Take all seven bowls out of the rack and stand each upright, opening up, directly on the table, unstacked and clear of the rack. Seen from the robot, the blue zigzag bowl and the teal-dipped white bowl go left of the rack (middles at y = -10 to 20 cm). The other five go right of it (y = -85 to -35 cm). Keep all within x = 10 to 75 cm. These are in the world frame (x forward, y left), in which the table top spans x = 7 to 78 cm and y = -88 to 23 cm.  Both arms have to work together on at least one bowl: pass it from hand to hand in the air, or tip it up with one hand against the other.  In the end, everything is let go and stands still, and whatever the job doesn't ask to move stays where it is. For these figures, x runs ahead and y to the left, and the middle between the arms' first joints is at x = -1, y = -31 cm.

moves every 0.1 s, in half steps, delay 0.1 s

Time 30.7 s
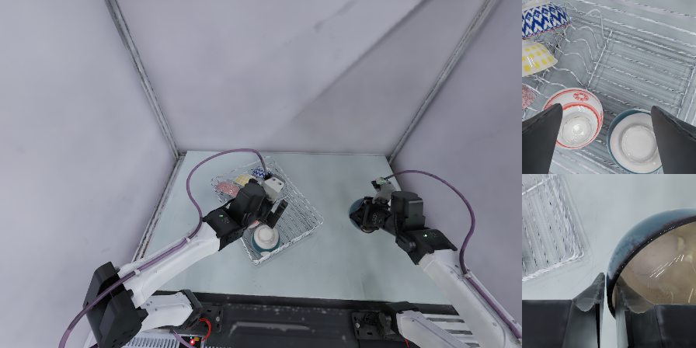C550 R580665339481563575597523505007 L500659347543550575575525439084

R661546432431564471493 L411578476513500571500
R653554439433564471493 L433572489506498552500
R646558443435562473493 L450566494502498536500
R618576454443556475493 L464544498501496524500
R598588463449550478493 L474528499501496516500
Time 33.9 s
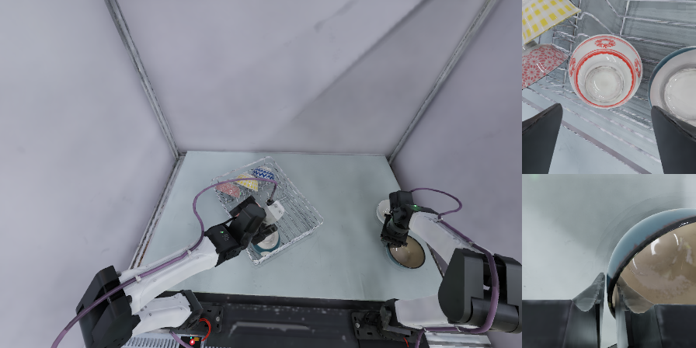C550 R614698327531593519583483448007 L489673344526559577561551440084

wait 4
R498500500500500502525 L504500510502500498484
R500500500500500500525 L507504518504502496484
R500500498498500500523 L507514530504500496486
R502496506 L508528536
R498486506502500498500 L504542540500500502500
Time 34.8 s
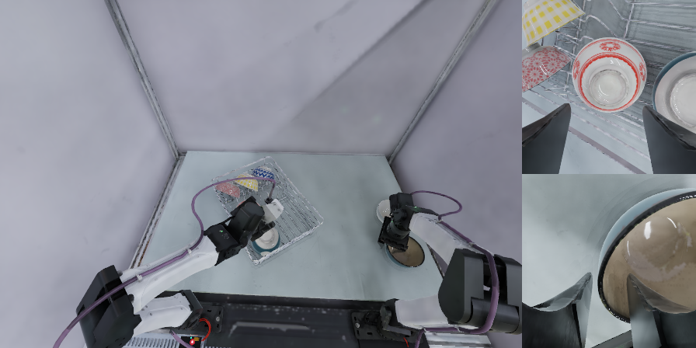C550 R613698324529594515584482448031 L488675347526558577562551441066

R496478500500500498500 L502548540
R492458496 L504538534500500502500
R490438498502500498500 L505530528
R488408511510496500500 L509516520
R485388523514490499500 L507512516
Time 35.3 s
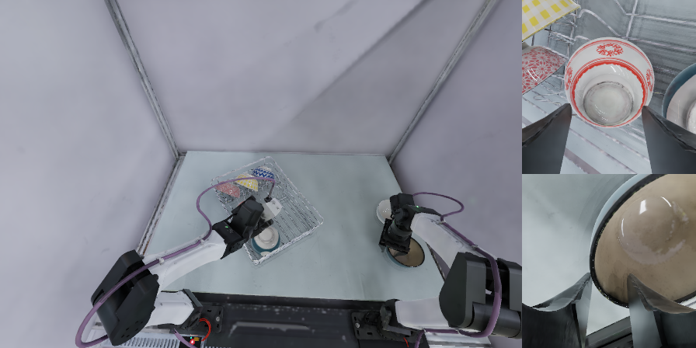C550 R612692321528595512584482448031 L487682352524559577562552441066

R487378527522484503500 L506508510502502498494
R487376527526476505500 L506506508500502500494
R491378522532468509500 L506506504500502500492
R495378524539462510500 L506504504500500500495
R503378524542462508500 L504504504500500500493
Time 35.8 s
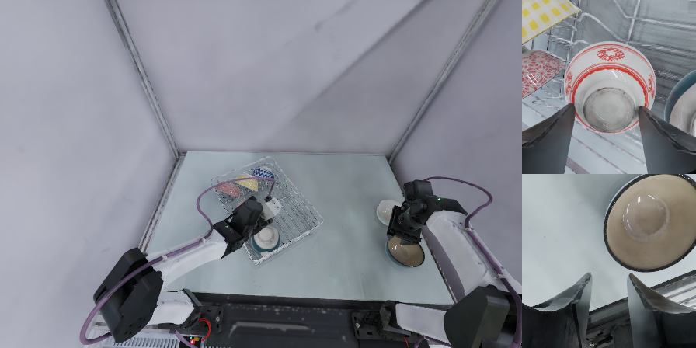C550 R611671324521592531589495455031 L487682353524559577562552441056

R507376528546460508500 L504502504
R507386528544462504500 L504502504500500500495
R509396528542466502500 L504498502
R505416530536472500500 L504496502502500498494
R506428534532476499500 L504494502502500498495
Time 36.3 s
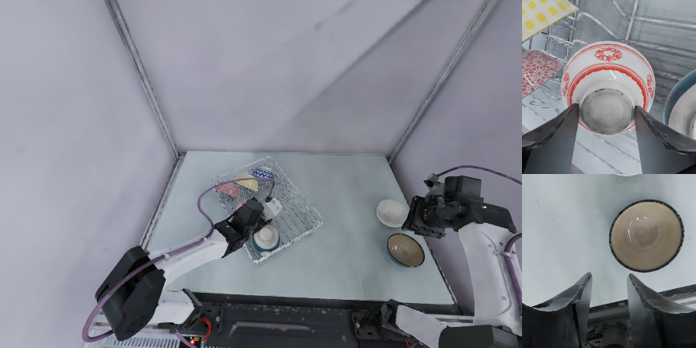C550 R613656325512585551594506466031 L487683353524560577561552441051

R490440543534478498505 L504494502502500498492
R476448551538478498505 L504496502502500498492
R447448563550470500506 L502496500500500500482
R425448576562466499500 L502498498498500500482
R392454583572456505500 L498494494496500502460
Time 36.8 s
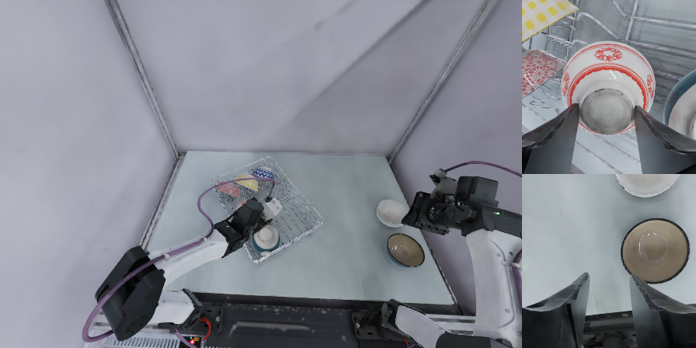C550 R606652329502575566597514482038 L487683353524560577561552441051

R372450588580452508500 L494490490494500504460
R366446588585450510500 L500462490492500498460
R364438588587450512500 L508434492492500492490
R370430584585454514500 L532402503491496470490
R374426580583456514500 L555374515494494450490
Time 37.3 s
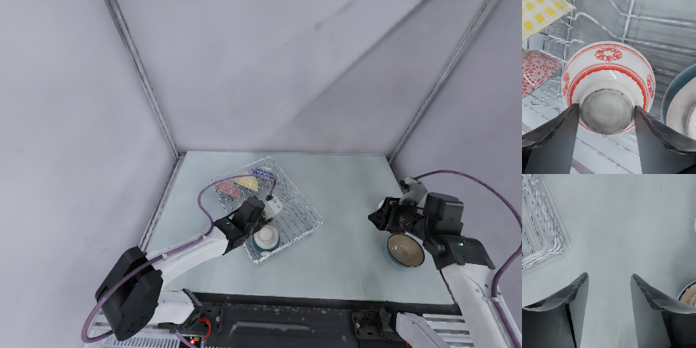C550 R584655336476550583597521515038 L489679352525563573561548437051

R381420574581460514505 L584370532490490422490
R387418565579462516505 L598382544483486403490
R395414559577464516500 L610412549469486387490
R396414553575464517500 L623436554458490378490
R400416547573466517500 L627434556450496372490
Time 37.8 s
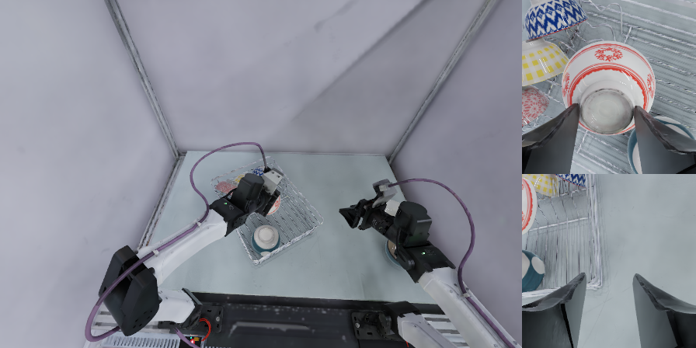C550 R564656344453523585588520543042 L504664361547554570581505442051

R402416539571466517500 L627414554448502368490
R405414532569468519500 L617386553446510366490
R407414528569468519500 L604366547446516366490
R409422524565468519500 L582362536440526373490
R411432522561468517500 L561364527434534381490
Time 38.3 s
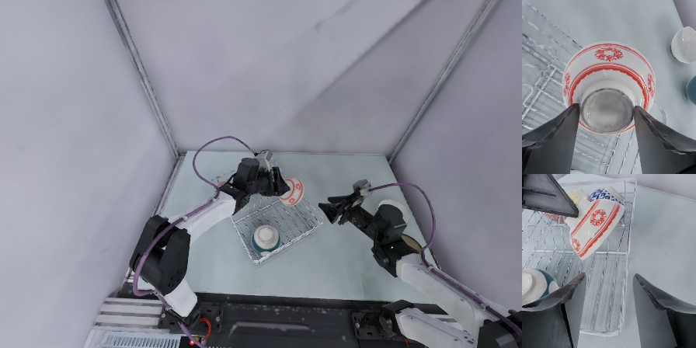C550 R546656351436499577576512564042 L522659373579533552556426462051

R421438518555472515500 L531376519433542393490
R431440513551474516500 L509388514432548405490
R444436509545480514500 L488408507440548425490
R456434506539484512500 L478424501447546438490
R468428503535490512500 L478436491464538458490
